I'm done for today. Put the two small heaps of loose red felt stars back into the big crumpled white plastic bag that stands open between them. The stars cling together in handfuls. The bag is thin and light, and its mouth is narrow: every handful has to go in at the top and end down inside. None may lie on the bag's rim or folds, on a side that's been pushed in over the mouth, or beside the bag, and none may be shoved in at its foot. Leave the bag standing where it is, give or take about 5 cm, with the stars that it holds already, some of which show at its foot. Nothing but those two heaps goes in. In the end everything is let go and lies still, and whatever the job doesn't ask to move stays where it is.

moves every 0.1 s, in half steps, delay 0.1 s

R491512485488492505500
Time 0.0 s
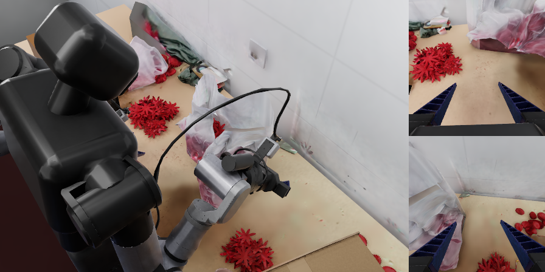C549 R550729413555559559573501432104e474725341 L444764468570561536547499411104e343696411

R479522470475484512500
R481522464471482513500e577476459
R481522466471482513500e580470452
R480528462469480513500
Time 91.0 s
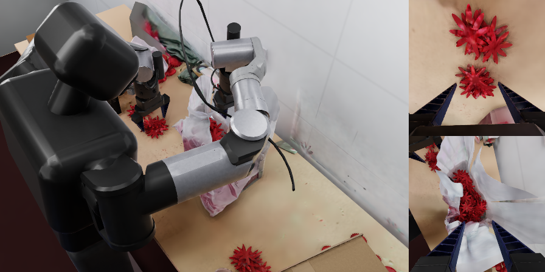C549 R524722462501596528592488537064e521658381 L451783507501600499570500571103e393681497

L498510500
L498512500
L496512500
L498510500
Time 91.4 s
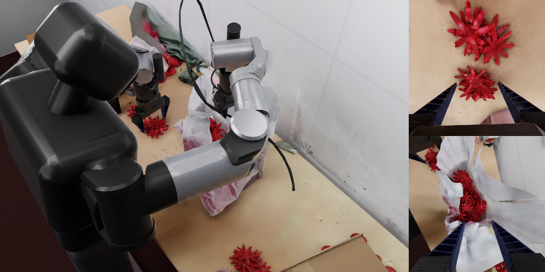C549 R524722462501596528592488537064e521658381 L451785507501600499570500571103e393682497

L498508502
L498508502
L498508500
L498508500
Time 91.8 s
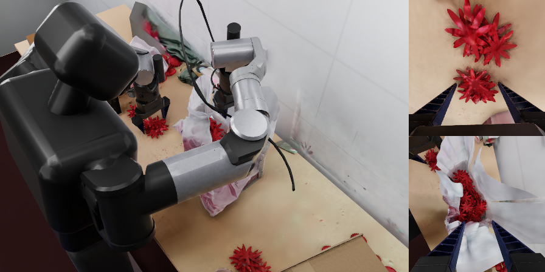C549 R524722462501596528592488537064e521658381 L451786507501600499570500571103e394683497

L498508500
L500500500
hold
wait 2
L500500500500500500460
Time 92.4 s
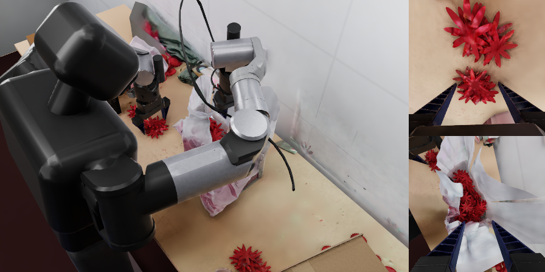C549 R524722462501596528592488537064e521658381 L451786507501600499570500571102e394683497

L500500500500500500460
L500500500500500500460
L500500500500500500460
L500500500500500500460
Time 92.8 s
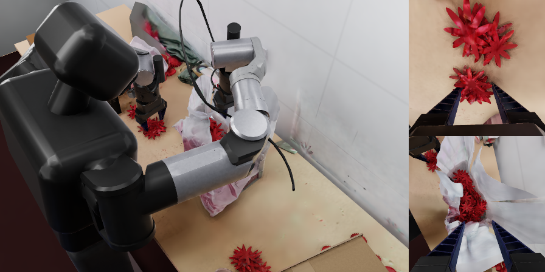C549 R524722462501596528592488537064e521658381 L451786507500600500570500571069e394683497

L500500500500500500460
L500500500500500500460
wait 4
L500478500
L500456500
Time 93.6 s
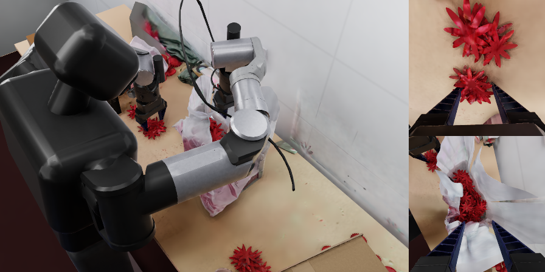C549 R524722462501596528592488537064e521658381 L451786507500600499570500571069e394683497

L504442504
L506442501
L504466502
L504488502
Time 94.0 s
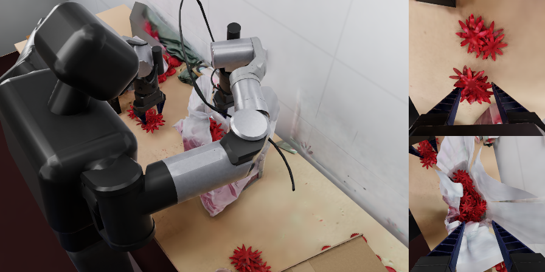C549 R524722462501596528592488537064e521658381 L451776507500600499570500571069e391678499

hold
hold
hold
R503450484500500502540 L500460500
R503402470500500502540 L500422500
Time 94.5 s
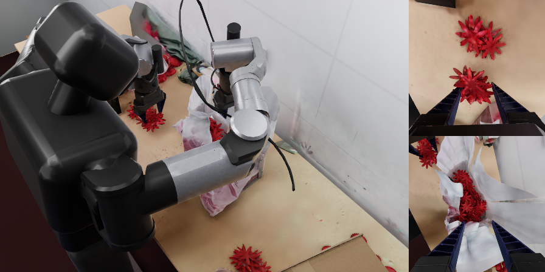C549 R524721461500596527592489537071e521657380 L451774507500600499570501571069e391676499

R515416442498520502526 L508404503
R518464414494540505506 L510406499
R526494391491544507500 L517402492502504498490
R524498389493542507500 L523398488504506496490
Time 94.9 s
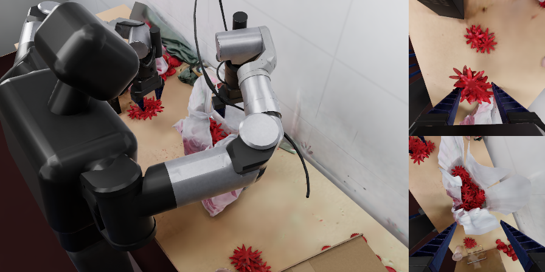C549 R528708447503597524598493518103e526651371 L451756506500600499570501571069e388667501

R524502387493544507500 L538392476506510495490
R522502388493544507500 L547390470506514495490e522480504
R518514390491546507500e510482413 L557388463505516493490e534484503
R515526396491546507500e504482415 L557390463507514493490
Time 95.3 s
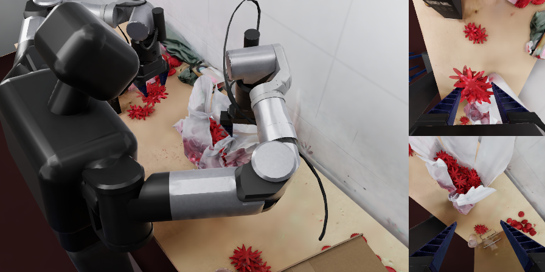C549 R533708424505598518599498484103e531651353 L458734501502600502575497566069e391660501

R505548401491544507500 L557390463507514493490
R496564408493544509500 L557392461507514493490
R488578411491544509500 L568402456507514493490
R486584413491546509500 L580412448507514493490
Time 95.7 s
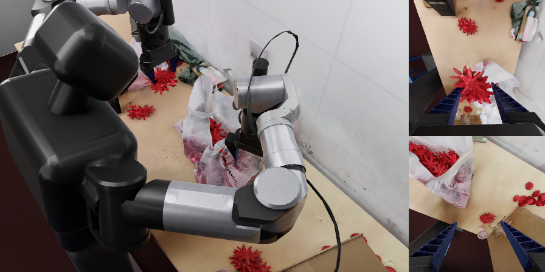C549 R534720402504599510585502448103e531651335 L471710492506599508582490557069e405654501

R484586415491544507500 L593442439505514493490e590460478
R484586413491544507500 L601466437505514493490e594460469
R482588417491544509500 L603482436508514495490
R485588419491546509500 L604488434508514495490
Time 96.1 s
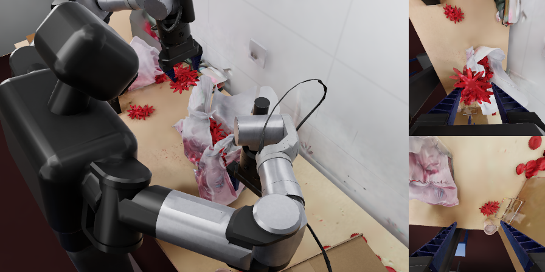C549 R532735388502600504566502425103e529654325 L489702480511599510586485549069e421649496

R489604447495528507500 L602490434508512495490
R493620470496510502500 L605490436506512495490e588470434
R491578487 L605504438506514495490e580472428
R493524493e498522498 L601518444510512495490
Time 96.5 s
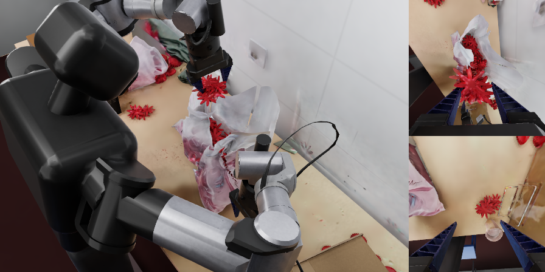C549 R530756378500600501552501415103e527661320 L510700466516598513590480538069e440646485

Re498512498 L573550463506506497490
L547572484
L520588504
L511594507
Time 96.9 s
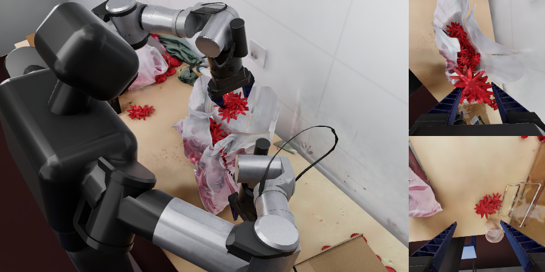C549 R530757378500600501552501415103e527663320 L524711459519597515591477534069e450649475

L507596511
L507596507
L505594510
L505594510
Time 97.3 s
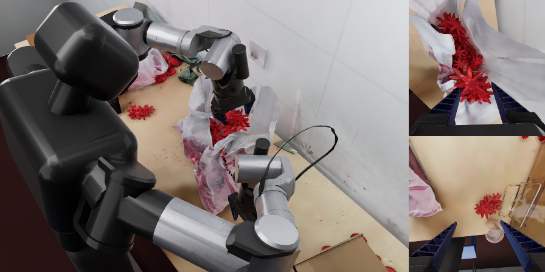C549 R530757378499600501552501415103e527663320 L526730461519597515591477534069e451659474

L507594509
L507596509
L505596510
L505596512
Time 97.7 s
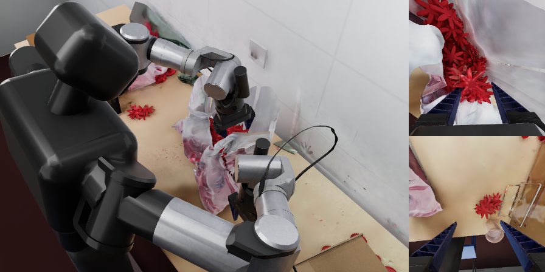C549 R530757378499600500552501415103e527663320 L528749462519597515591477534069e452668471

L501556508e500540482
L497518506e497520494
hold
hold
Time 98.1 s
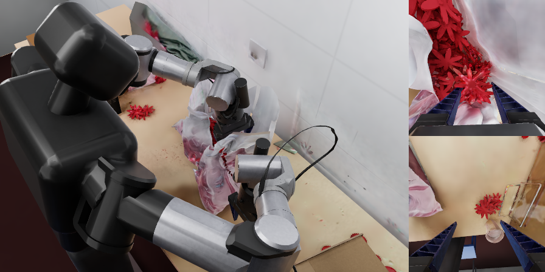C549 R530757378499600500552501415103e527663320 L528758464518597516591478534069e453675469

hold
R502502498 L502504502
R503502494 L504508502
R505504491 L504512504
R505502491 L502510504
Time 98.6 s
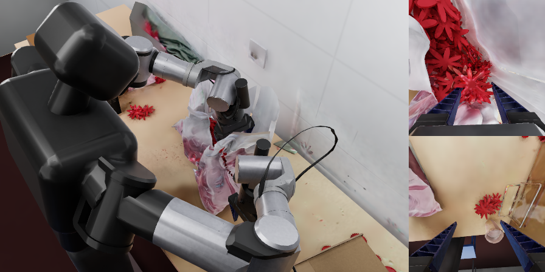C549 R530758378499600500552501415103e527663320 L529759463518597515591477534069e453675468

R505502491 L500510504
R505504489 L500512504
R505504488 L500514504
R503502490 L500510504
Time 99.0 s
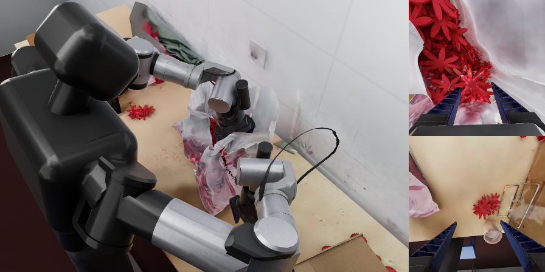C549 R531758376499600501552501415103e526663319 L529761464518597515591477534069e454676467

R503502490 L500510504
R505504489 L502512504
R505504488 L502514504
R503504490 L500510504
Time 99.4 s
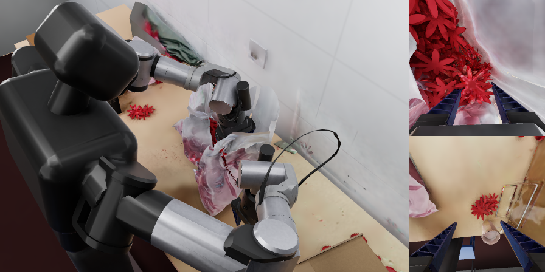C549 R532759374500600501552501415103e526662318 L530763464518597515591477534069e454677465

R503504490 L500510504
R503504490 L500512504
R505504488 L500512504
R503504490 L500510504
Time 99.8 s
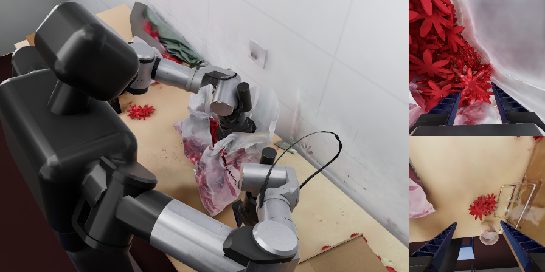C549 R533759373500600501552501415103e526662317 L531765465518597515591477534069e455678464

R503504488 L500510502
R503504488 L500512502
R503504488 L500514504
R503504490 L500512502
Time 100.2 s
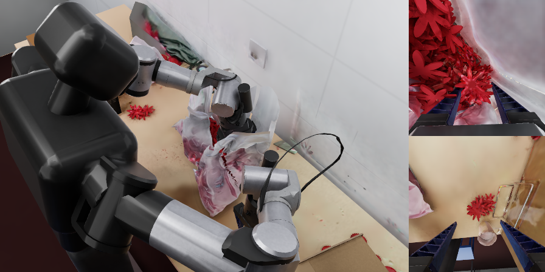C549 R534760371500600501552501415103e525662316 L531767465518597516591477534069e455679462

R503504488 L500510502
R503504488 L500512502
R503504488 L500512504
R501502490 L500510502
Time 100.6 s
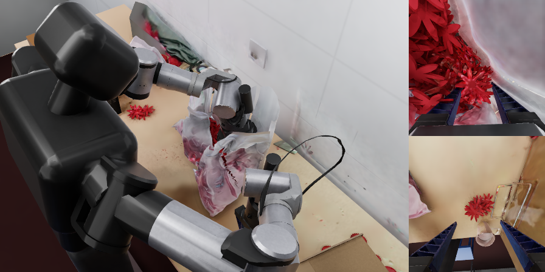C549 R535761369500600501553501415103e525661315 L532768466518597516591477534069e456680460

R501502492 L500510502
R500502496 L500512504
L502512504
L500512502
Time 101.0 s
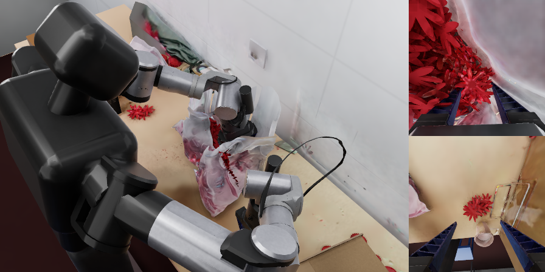C549 R535761369500600501552501415103e525661314 L532770466518597516591477534069e457680458

R500500500 L500500500
L500500500
hold
hold
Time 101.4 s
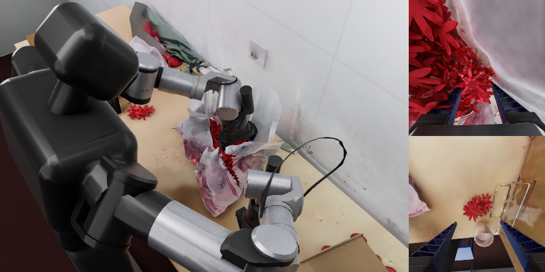C549 R535761368500600500552501415103e525661314 L532771466518597516591477534069e457680456

hold
hold
R500506498500520500483 L500502500500500500516
R500514496500542500483 L500502500500500500516
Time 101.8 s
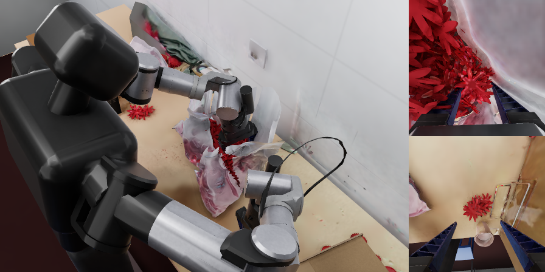C549 R535761369500600501549501413100e524661314 L532771466518597516591477534069e457680456

R499518494500550500490 L500500500500500500514
R501516494500550500500 L498500500500500500506
R501516494500550500500 L494476499
R502514496500550500500 L491454495
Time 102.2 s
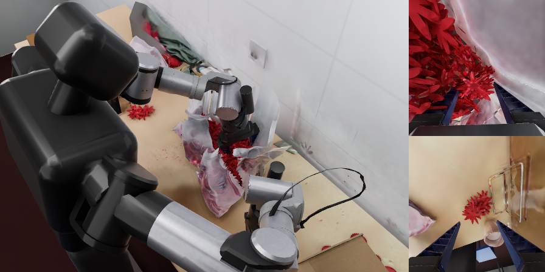C549 R535764367499600500515500401086e524662313 L532770466518597515591477535081e457680458

R504516496500550498500 L493432491
R504516496500548498500 L493420485
R502534498500526500500 L491400485
R504550500500506500500e496542504 L488388483
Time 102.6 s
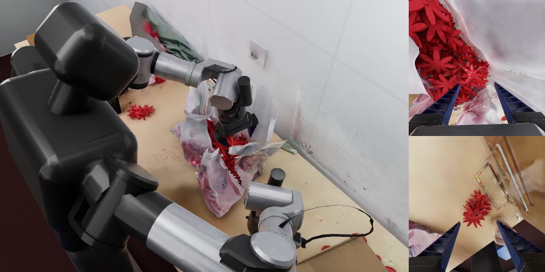C549 R535768366500600500482500402086e523664312 L529757465517597516591478535084e454674467

R498536498e496532502 L488382483
R500510498 L486382483
R504498502 L488382483
L488382483
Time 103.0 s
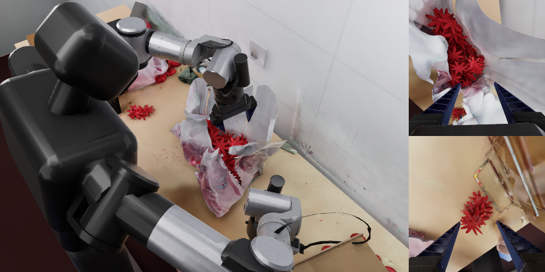C549 R535774366499600500480500402086e523669313 L526734462517597515591478535084e452663474

L493428489
L500474496
Le500510500
Le500510500
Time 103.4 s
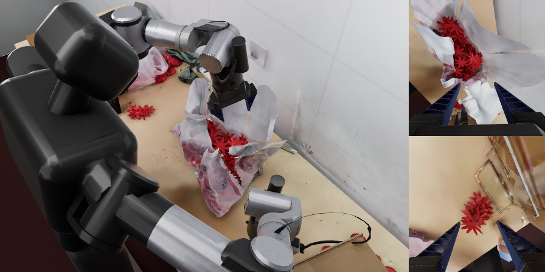C549 R535774366499600500480500402086e523669313 L525722461518597516591477534084e451657475

L500498496
hold
hold
hold
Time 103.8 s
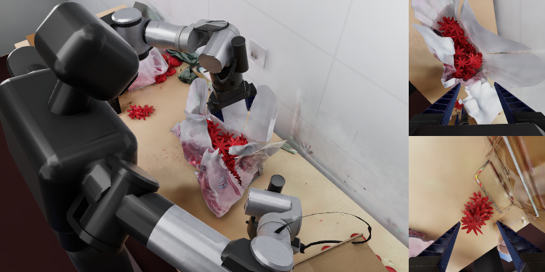C549 R535773366500600500480500402086e523669313 L525722460518597515591477534084e451658475

hold
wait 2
R500506500
R500510500
R498514500
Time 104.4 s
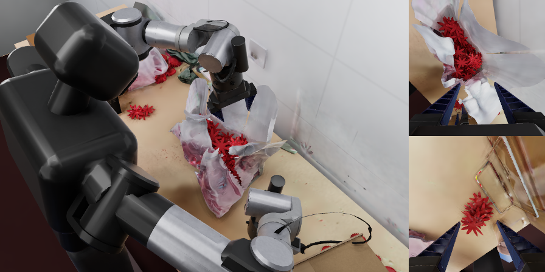C549 R536774366500600500480500402086e523669313 L525722460518597516591477534084e451658475

R496512498
R496512498
R496512500
R496514500
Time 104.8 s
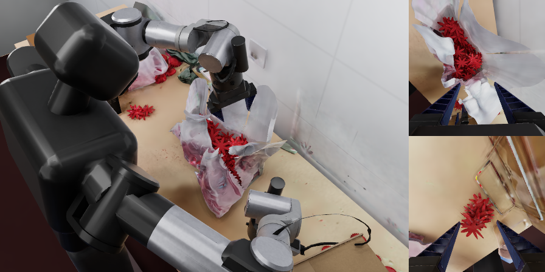C549 R536776366500600500480500402086e523670313 L525722460518597516591477534084e451658475

R496510500
R496512498
R498514498
R496516498
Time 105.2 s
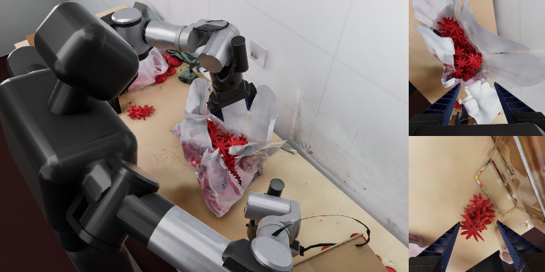C549 R536778366500600500480500402086e523671314 L525722460518597516591477534084e451658475

R496510500
R496510500
R498514500
R496516498
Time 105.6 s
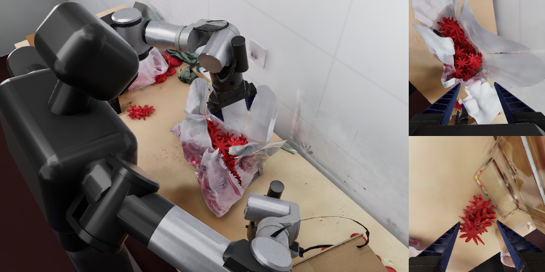C549 R536780366500600500480500402086e523672314 L525722460518597516591477534084e451658475

R496510498
R496510498
R496514500
R496516500
